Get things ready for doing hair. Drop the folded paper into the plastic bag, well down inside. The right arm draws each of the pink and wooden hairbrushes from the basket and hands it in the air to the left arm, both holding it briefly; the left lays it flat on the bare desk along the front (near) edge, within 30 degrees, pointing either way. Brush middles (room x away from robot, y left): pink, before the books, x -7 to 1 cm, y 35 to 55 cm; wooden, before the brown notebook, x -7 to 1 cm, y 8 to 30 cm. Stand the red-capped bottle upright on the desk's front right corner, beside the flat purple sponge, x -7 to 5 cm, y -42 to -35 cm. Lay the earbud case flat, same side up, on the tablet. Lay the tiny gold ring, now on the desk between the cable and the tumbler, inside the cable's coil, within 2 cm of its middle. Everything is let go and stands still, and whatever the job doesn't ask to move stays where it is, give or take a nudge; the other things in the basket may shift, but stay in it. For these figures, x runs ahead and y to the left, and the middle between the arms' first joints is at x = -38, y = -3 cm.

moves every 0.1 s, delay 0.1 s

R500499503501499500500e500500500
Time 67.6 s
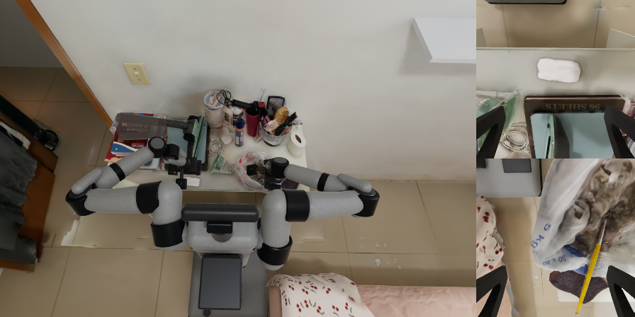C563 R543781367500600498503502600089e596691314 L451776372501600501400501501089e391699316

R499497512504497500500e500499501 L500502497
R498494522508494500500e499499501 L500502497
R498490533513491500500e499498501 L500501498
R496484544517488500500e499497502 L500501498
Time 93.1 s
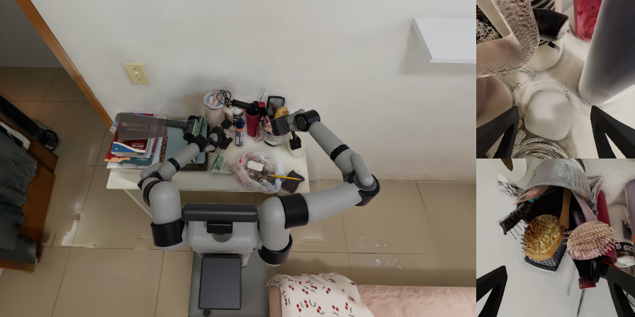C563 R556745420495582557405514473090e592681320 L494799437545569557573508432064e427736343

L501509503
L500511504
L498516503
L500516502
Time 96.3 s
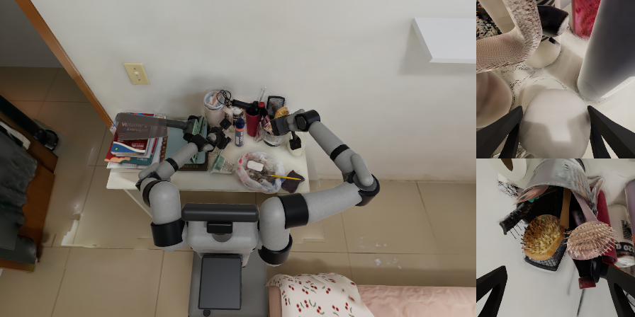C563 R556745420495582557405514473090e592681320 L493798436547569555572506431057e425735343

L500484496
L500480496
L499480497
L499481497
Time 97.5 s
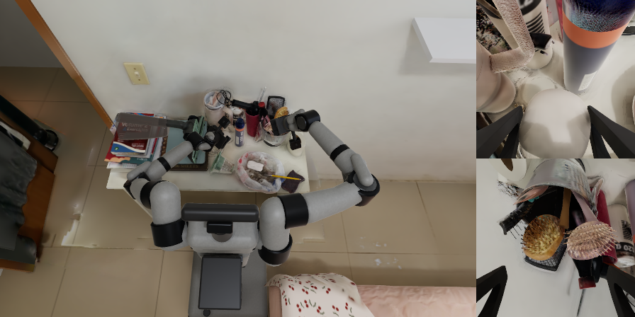C563 R556745420495582557405514473090e592681320 L492784429547569555572506431057e417731340

L501485492
L499487491
L499488495
L499492499
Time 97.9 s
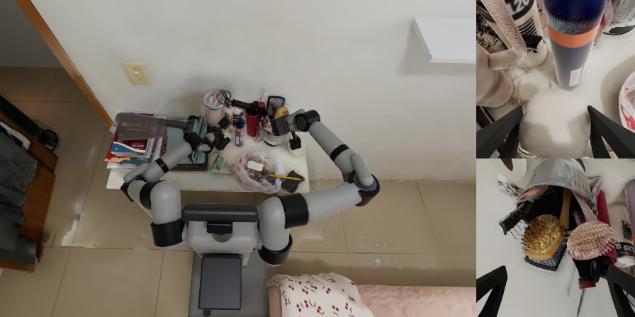C563 R556745420495582557405514473089e592681320 L493780424547569555572507430057e415731338

L499495501
L500495502
L500495502
L500495501
L500495501
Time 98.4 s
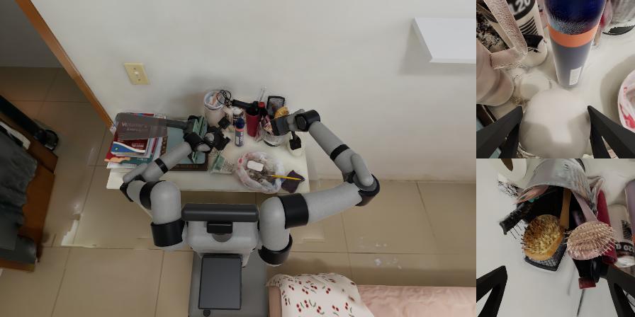C563 R556745420495582557405514473089e592681320 L492779424546569555572507431057e414731338

L500497501
Le501504499
hold
hold
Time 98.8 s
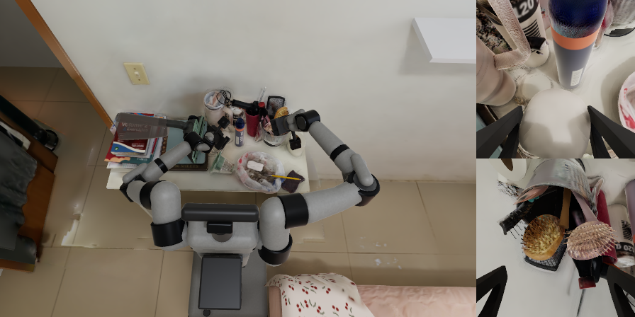C563 R556745420495582557405514473089e592681320 L492778424546569556572507431057e414731338

L502502498
hold
hold
hold
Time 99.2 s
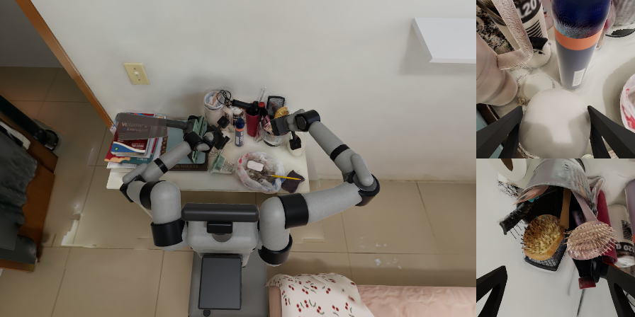C563 R556745420495582557405514473089e592681320 L491778424546569556573508432057e414731337

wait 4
L499500499e498498500
L493501494500501501500e492492497
L484501488499502501500e484483493
L474502483498502500500e476473488
L466499480497502500500e472465484
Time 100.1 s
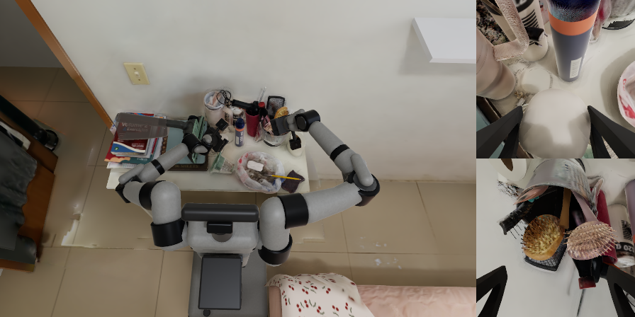C563 R556745420495582557405514473089e592681320 L488779421547569555571507430057e410727335

L458498474496500500500e470458479
L453495471495498499500e470452474
L448493468495496499500e473447469
L445487469495494498500e478445465
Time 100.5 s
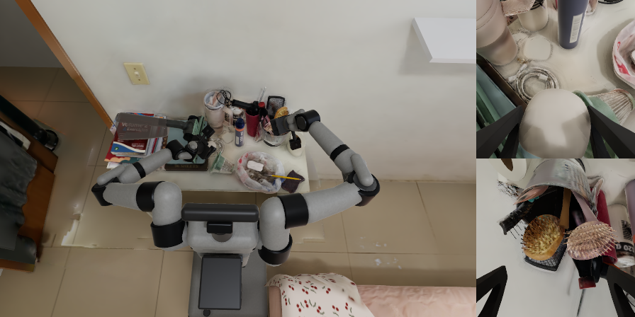C563 R556745420495582557405514473089e592681320 L473779409548572550571502429057e399711326

L446483469495491497500e483445462
L448479473497489496500e490447460
L454477474498488496500e495452461
L458476479499488496500e499458463
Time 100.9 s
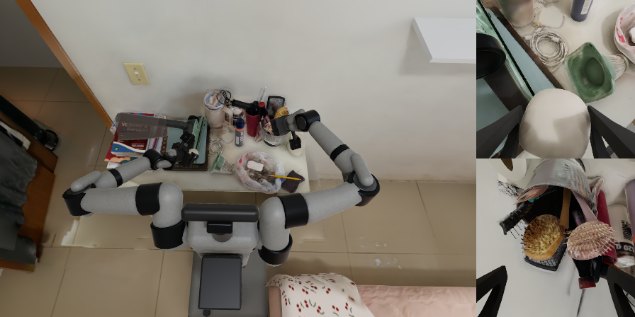C563 R556745420495582557405514473089e592681320 L454773396546573551578493438057e392691312

L466477484500489496500e502466468
L474482488501491497500e504475475
L485487493501494498500e503485485
L493493498500497499500e501493493
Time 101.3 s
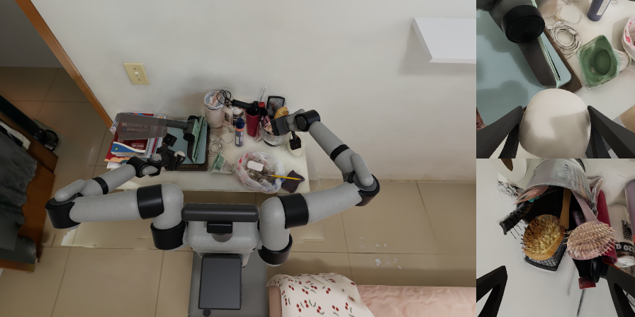C563 R556745420495582557405514473089e592681320 L442766390542571556585490449057e392679301

L499497501
L499499501
hold
hold
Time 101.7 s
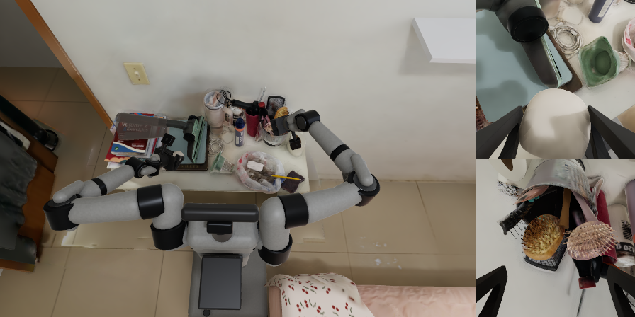C563 R556745420495582557405514473089e592681320 L441765389542571557586489450057e393678300

hold
hold
L496505506501501501500e499505504
L490521519504504504500e496520517
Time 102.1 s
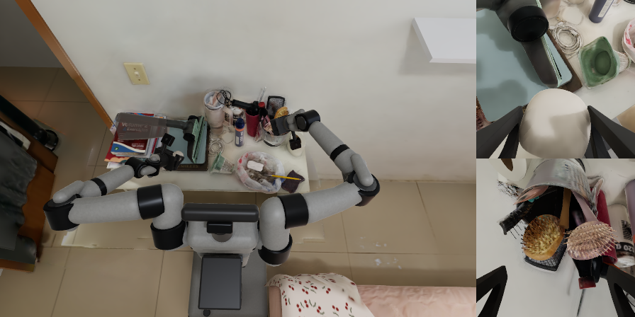C563 R556745420495582557405514473089e592681320 L441765390542571557586489450057e392680301

L484543534506507507500e494540530
L484561538506507508500e495556536
L490566535506507507500e500563532
L496560527505505504500e503558524
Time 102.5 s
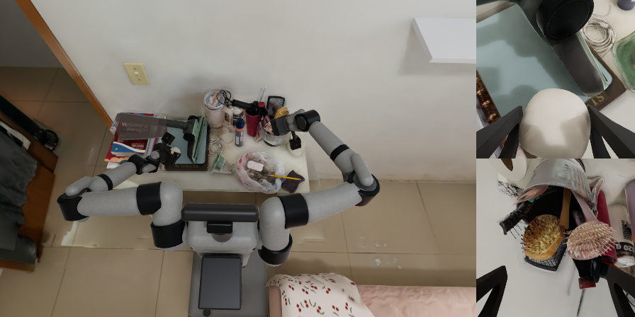C563 R556745420495582557405514473089e592681320 L434782404539570560582503443057e391693310

L499543514502503502500e504540514
L503520504e503518505
L503502502
L499496504
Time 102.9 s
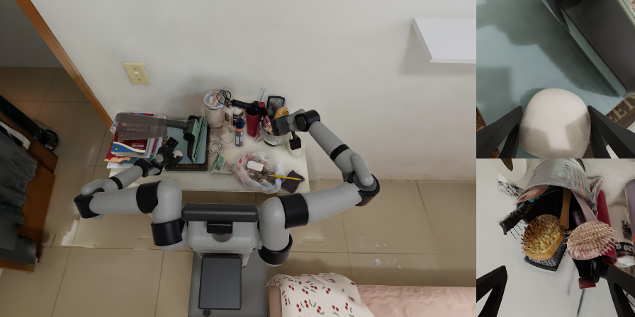C563 R556745420495582557405514473089e592681320 L433797409539570560580506441057e392708316

L499498502
L500499502
L500498502
L500498502
L499498502
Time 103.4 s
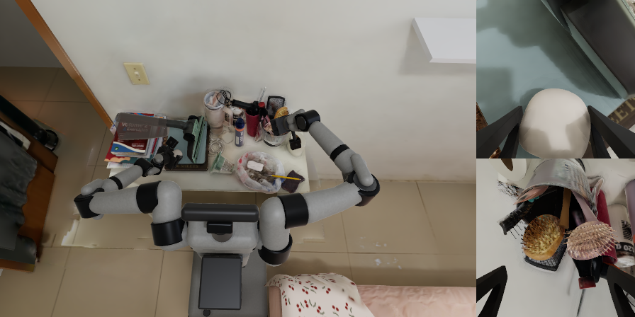C563 R556745420495582557405514473089e592681320 L433796409539569561580507441057e392708316

L500499501
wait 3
L501505504
L502509507
L504514507
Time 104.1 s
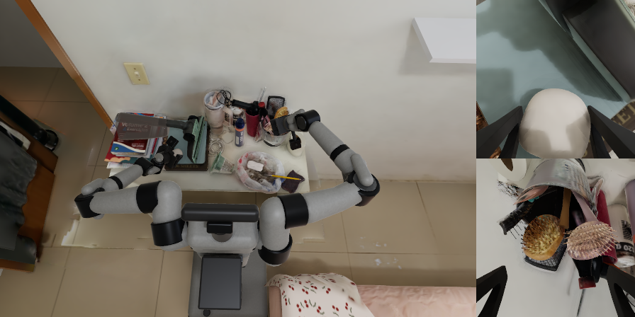C563 R556745420495582557405514473089e592681320 L433796410539569561580508440057e392708316

L504512503
L503515501
L502516502
L502515501
